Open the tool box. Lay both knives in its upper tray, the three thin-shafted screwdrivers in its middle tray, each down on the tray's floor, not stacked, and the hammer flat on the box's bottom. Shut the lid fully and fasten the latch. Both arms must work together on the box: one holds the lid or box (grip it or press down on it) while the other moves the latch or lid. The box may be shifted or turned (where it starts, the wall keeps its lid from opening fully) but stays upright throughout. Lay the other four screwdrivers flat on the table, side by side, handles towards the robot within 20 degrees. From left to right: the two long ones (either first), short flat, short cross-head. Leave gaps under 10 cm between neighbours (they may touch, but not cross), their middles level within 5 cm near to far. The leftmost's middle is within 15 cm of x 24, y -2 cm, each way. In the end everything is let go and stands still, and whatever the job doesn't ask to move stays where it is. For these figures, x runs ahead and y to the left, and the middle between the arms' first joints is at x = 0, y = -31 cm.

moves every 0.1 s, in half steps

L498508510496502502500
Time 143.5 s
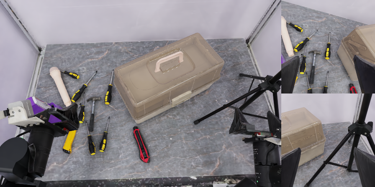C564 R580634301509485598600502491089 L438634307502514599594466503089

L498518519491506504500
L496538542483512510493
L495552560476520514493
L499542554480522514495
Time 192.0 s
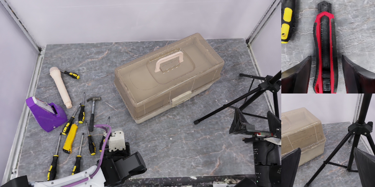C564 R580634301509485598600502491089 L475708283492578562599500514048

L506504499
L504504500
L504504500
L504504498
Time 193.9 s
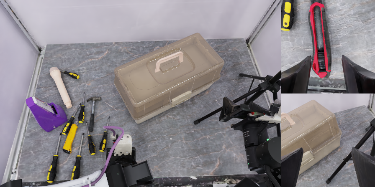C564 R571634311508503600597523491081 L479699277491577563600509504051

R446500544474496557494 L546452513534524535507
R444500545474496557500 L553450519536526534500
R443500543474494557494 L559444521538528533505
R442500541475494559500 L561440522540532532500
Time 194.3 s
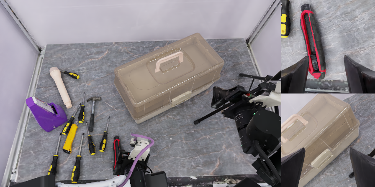C564 R563634319504518598589544488074 L486698277486569571596528493057

R442500541475494559495 L560440520539534535505
R441496539475494559500 L560440520539536535500
R439492540474496557495 L562438519539536535506
R439492540472496558500 L564438518539536535500
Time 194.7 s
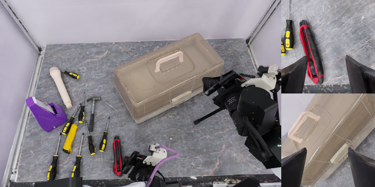C564 R555635327496531595577562482069 L493696278486557581586547482063

R439494540472496558494 L565438515539538535505
R443490538474496557500 L567436515540538536500
R442490537474496557494 L569436514538538537505
R438488538474494557500 L572436512538538537500
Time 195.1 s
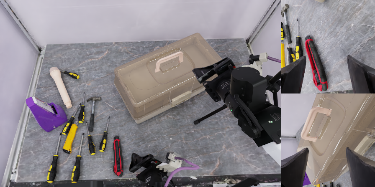C564 R547636335486542590560575474062 L500694278490546588571565474068

R438488538474494557495 L574436511539538535505
R439486540474496557500 L575436509539540535500
R439486540474496557495 L579436507537540531505
R439484540473496555500 L584434504536540529500
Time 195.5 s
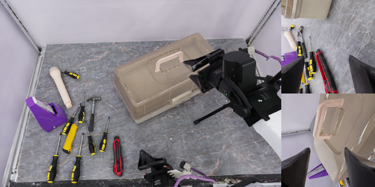C564 R538637342474549583541584464057 L507691279498535594550582471073

R445488542477496549500 L586436503538540528506
R450492544480496543500 L580440501539538530500
R465492530488498530500 L562446499532528520500
R472492529496500520500 L563436497531524514500
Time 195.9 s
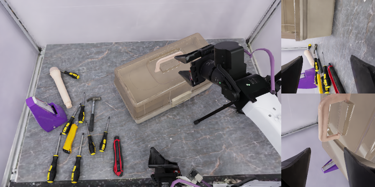C564 R532640348465554577528584454056 L514691280509527596525593472078

R479488530502500514500 L562428495528520507500
R479482535507500510500 L554432492528520507500
R483482530507500510500 L544432490521512499500
R484480523508500507500 L542434491521512497505
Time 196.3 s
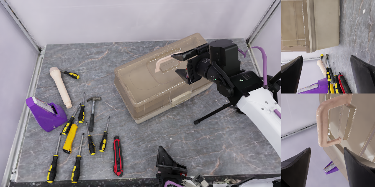C564 R530642351464554576526584452056 L519689281518521596511597477078

R489476519508500507500 L540438490518510496505
R488474517510500506500 L534446488518510496500
R491476518507500505500 L532454489515510499500
R492478515507500505500 L530460488513508496500
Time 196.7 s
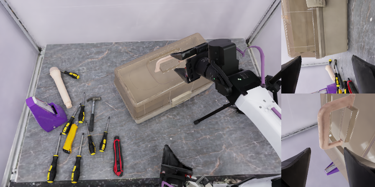C564 R529643353464553576525585453056 L523686281522516596504598483082

R493476514507500505500 L529462486512508497500
R494476510507500505500 L529464486510510497500
R493474508507500505500 L524468486506508495500
R493476508507500505500 L520472486504506489500
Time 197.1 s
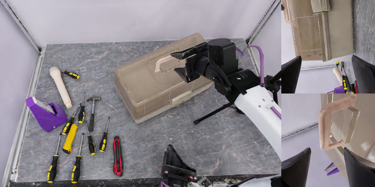C564 R529643353463553576525585453056 L525684282524513596498599487082

R495476509507500505500 L517476485502504486500
R495478509507500505500 L515480486500504487500
R496484506 L515482484500504487500
R496492502 L513482485500504487500
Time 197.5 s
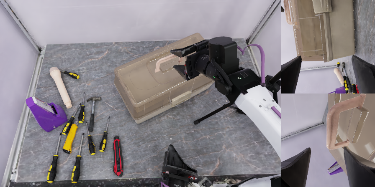C564 R529640354462550578523587456056 L525683281525512596499599488082

L512482488500504487500
L507486492499502489500
L505488497498500492500
L503492501
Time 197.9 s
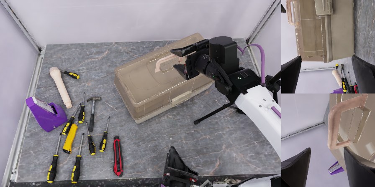C564 R528639354462549578523587456056 L527682280527511596502599488082

L503492501
L502492499
L503492501
L503490501
L503490501
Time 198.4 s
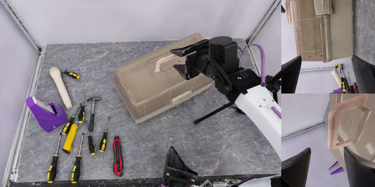C564 R528639354462549578523587456056 L526682280527511596502599488082

L503490501
L503494501
hold
hold
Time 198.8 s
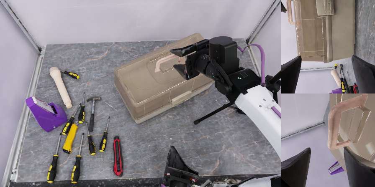C564 R528639354462549578523587456056 L527681280527511596504599488082

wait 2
R502502504
R503504505
R501508515
R497512521
R494516529
R490510536
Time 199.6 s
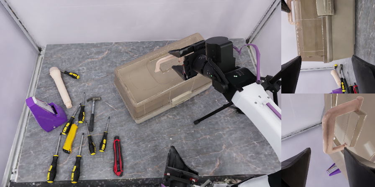C564 R527643356462552577524586454056 L527681280527511596504599488082

R489504538
R488498539
R492494530
R492494526
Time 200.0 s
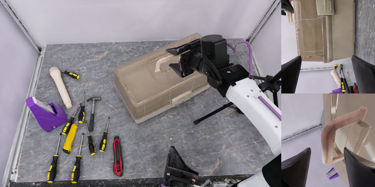C564 R526646361462552576524585454056 L527681280527511596504599488082

R493494523
R493492523
R494492520
R496492515
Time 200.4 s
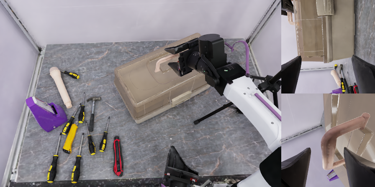C564 R525647363462552577523586454056 L527681280527511596504599488082

R498490510504502500494
R499488507504502500494
R501492506504502500488
R501494506504500500492
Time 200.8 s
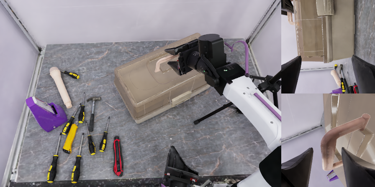C564 R525648363462552577523586454045 L527681280527511596504599488082

R502496504504500500485
R503500501504500500490
R502504499503500501489
R504506498
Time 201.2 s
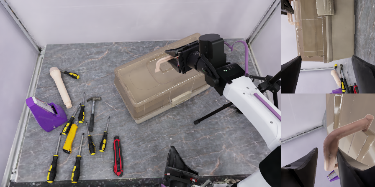C564 R525647363462550577523586455031 L527681280527511596504599488082

R503506496502502499467
R503504496502502499470
R502496499503500501481
R504496500505500497481
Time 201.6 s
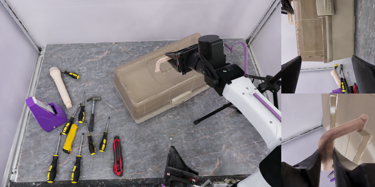C564 R525648363462551577522586454019 L527681280527511596504599488082

R504496500505500497481
R502496499
hold
hold
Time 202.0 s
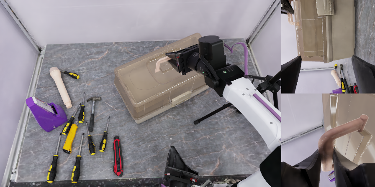C564 R525648363462550577522586454019 L527681280527511596504599488082

R503496501
R503496501
hold
R503496501
R503496501
R503496501
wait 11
R502494499
R503488501
R503476501
R503462501
R501444497
R499424498
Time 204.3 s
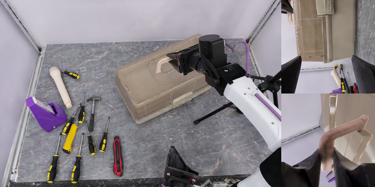C564 R526649362464555576525584451020 L527681280527511596504599488082

R492410493507498505490
R486396489511496510490
R479390479518496514490
R472386469520494519490
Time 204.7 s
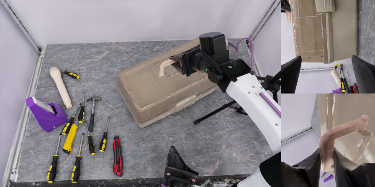C564 R528649359468562572530578446020 L527681280527511596504599488082

R466386456523494520490
R462388438524492522490
R460394430525492524490
R461402432522494527490
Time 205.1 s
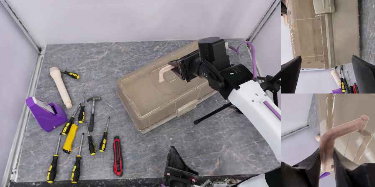C564 R527647351468562571534578447020 L527681280527511596504599488082

R462406449521496530490
R463408464521498530490
R466408481522500532490 L505500502
R468408489522500532490 L509500505
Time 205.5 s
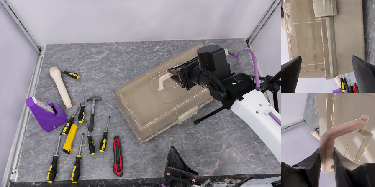C564 R526647344467563571536577448020 L527681280527511596504599488082

R469408495520500533490 L524500513
R467408500520500533490 L538498519
R468406502520500533490 L555498531
R468406502520500533490 L562498541
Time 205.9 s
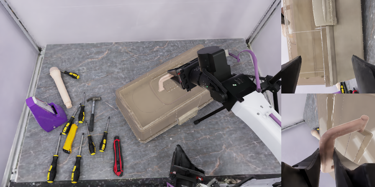C564 R526648344467563571536577448020 L533681282528511596504599487082

R468406502520500533490 L547498533
R468406502522500532490 L543498530
R469408504520500533490 L537498527
R472412507520502533490 L542498527
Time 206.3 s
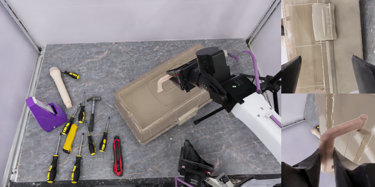C564 R524646342466562571537578450019 L541681285528510596506599488082

R480418514519504531490 L532502525
R486426522518506529490 L524504522
R487434524516508528490 L520504519501500506500
R485440525515506526490 L518502518
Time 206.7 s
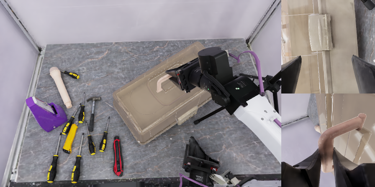C564 R523643341464560571534580450019 L545681288528510596506599488082

R485446525515504522490 L518502518
R486450522515504517490 L515502517
R488454521516502515490 L515502517
R491454522519502511490 L515502517
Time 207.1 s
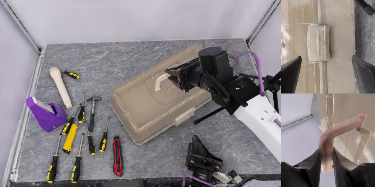C564 R523642341462559571529581448019 L548681289528510596506599488082

R491456522518500509490 L510502515
R491456522520500508490 L504502513
R491456522520500508490 L500502509
R491456522520500508490 L500502509
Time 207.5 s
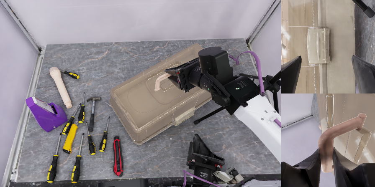C564 R522642341462559571529581448019 L549681290528510596506599488082

R491456522520500508490 L500502509
R491456522520500508490 L499502507
R491458522520500508490 L499502507
R491458522520500508490 L498502505
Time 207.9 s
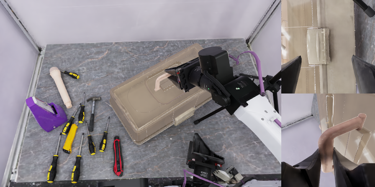C564 R522642341462559571529581449019 L549681291527510596504599488082

R491458522520500508490
R491460522518500509490
R492462521517500507490
R492464520517500507490
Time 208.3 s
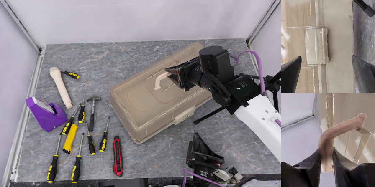C564 R523641341462558572528581449019 L548682291527511596504599488082

R489466519517500507490
R489470519517500507490
R489470519515500508490
R489470519515500508490
R490472516515500508490
R492474515515502508490
R495478513515504508490
R497484512515506508490
